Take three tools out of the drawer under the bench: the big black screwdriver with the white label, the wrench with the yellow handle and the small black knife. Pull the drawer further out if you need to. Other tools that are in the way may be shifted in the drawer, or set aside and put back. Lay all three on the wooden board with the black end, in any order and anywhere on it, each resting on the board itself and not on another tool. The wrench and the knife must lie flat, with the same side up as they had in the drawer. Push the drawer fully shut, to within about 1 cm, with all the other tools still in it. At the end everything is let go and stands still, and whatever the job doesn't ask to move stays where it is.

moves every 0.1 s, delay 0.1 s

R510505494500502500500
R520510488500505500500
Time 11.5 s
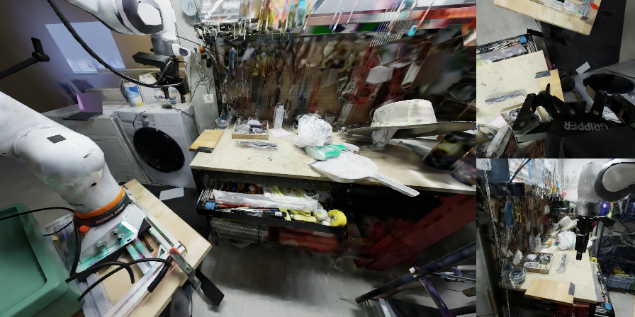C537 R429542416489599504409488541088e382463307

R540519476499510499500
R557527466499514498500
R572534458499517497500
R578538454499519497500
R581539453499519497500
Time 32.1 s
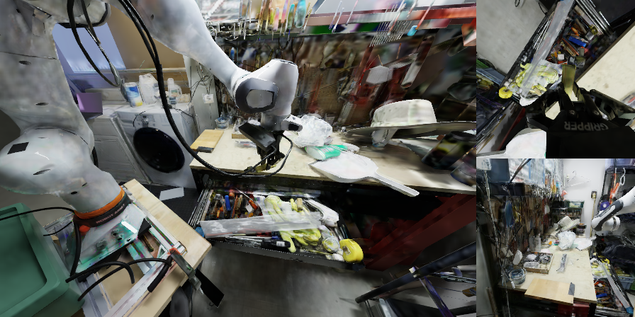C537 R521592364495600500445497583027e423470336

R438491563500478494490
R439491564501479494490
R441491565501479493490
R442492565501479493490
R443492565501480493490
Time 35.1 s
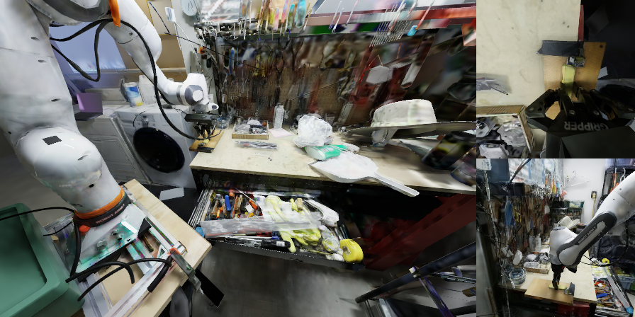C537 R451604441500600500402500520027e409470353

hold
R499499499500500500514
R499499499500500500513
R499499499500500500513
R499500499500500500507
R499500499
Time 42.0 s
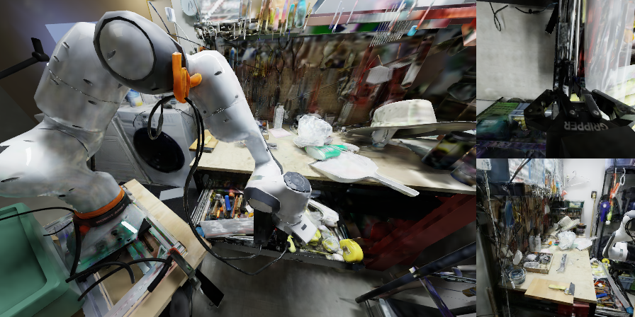C537 R536653312500600501512500599035e460503334

hold
hold
hold
hold
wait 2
R500500500499500501466
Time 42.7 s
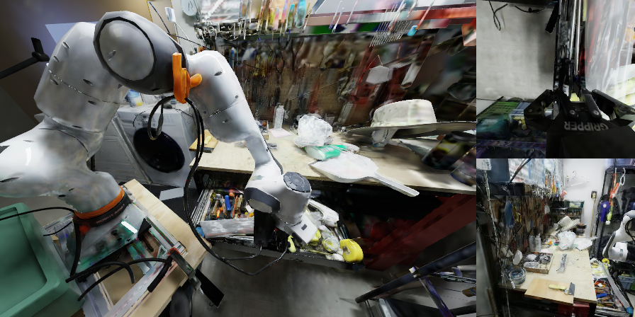C537 R536653311500600500512500599035e460503334

R500500500499500501466
R500500500500500500468
R500500500500500501476
R500500500500500501476
R500500500500500501476
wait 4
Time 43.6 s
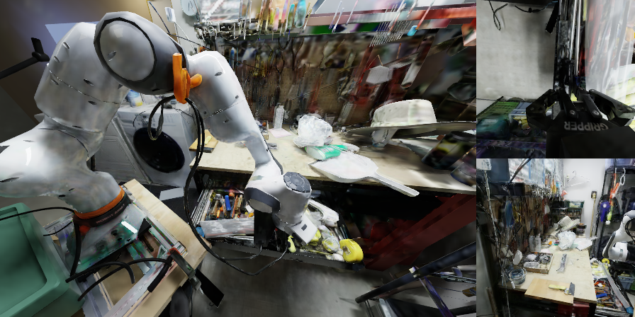C537 R537653311500600500512500599025e460503334

R499492499
R499484498
R498477492
R496470487
R494456488
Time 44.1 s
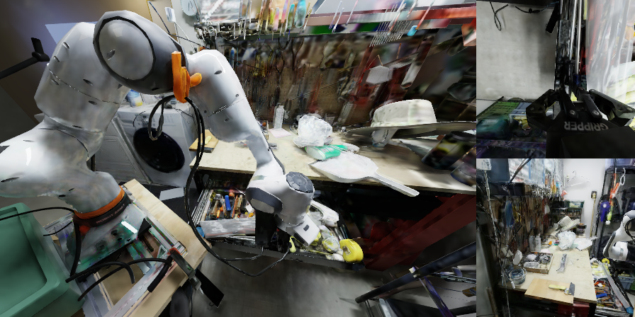C537 R538651310500600500512500599025e459501334

R492445491
R488429501500498500490
R482417509500497500490
R471409526500491500490
R461406540501486500490
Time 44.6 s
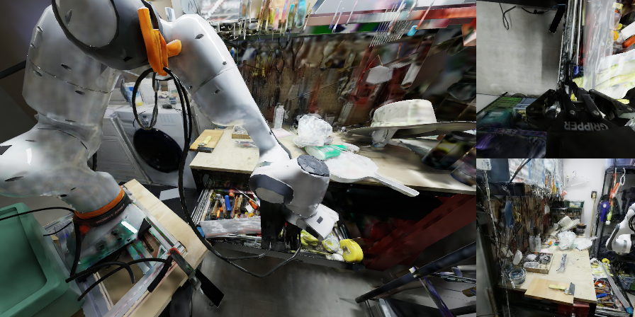C537 R540630308500600499508501600025e450490333

R451409553501482500490
R445414559502480500490
R441426567502479500490
R439436572502479500490
R438452577502478500490
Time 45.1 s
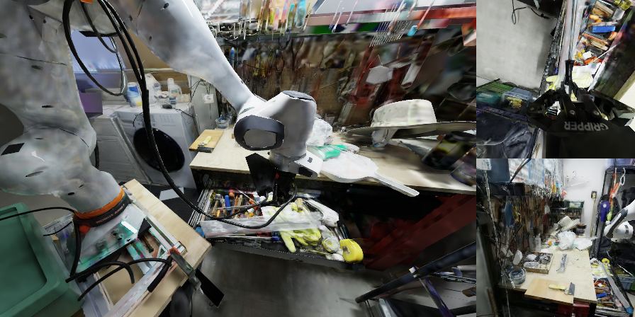C537 R529600330500600499481501598025e429473333

R439464582502477500490
R441477585502477499490
R443485586501477499490
R445490585501478499490
R448493584500478499490
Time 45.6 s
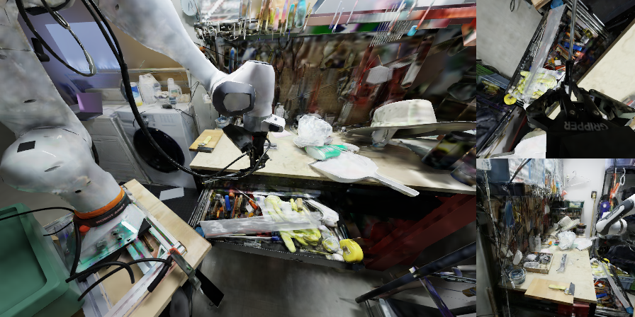C537 R511592365500600501452499588025e415466332

R450493582500478499490
R452493581500478498490
R454493581500479498490
R457491582500479498490
R461491583500479498490
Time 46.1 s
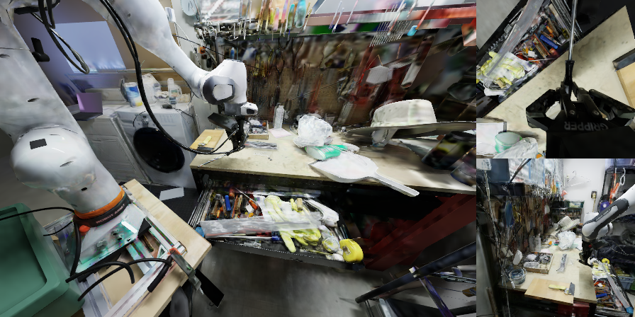C537 R494591399500600502429498570025e411466337

R463494584500479498490
R465496585499479498490
R466498586499478499490
R467499587499477499490
R468499588499477499490
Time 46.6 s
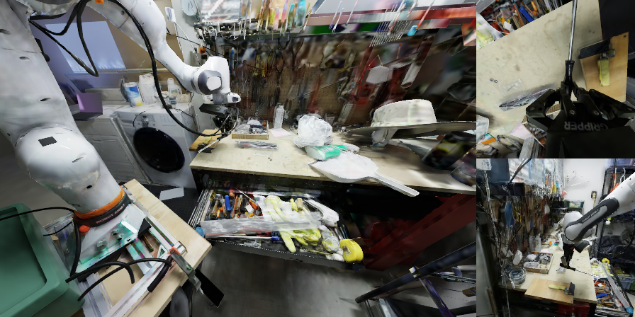C537 R478588432500600504413498549025e411469347

R469500588499476498490
R469501588499476498490
R475513575499480498490
R482524562499484499490
R493533538498490499490
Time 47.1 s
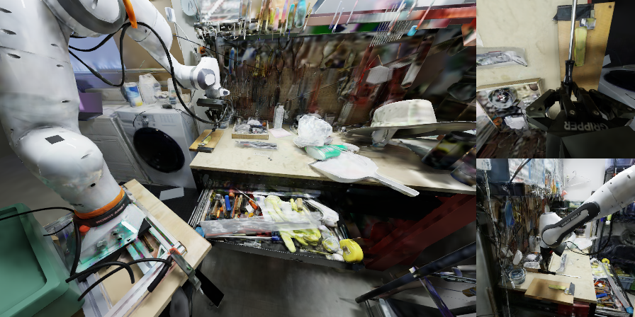C537 R465591463500600504403499524025e414477362

R501536520498494499490
R504530509499496499490
R504522506501497498490
R504510506502498498490
R504502505502498497490
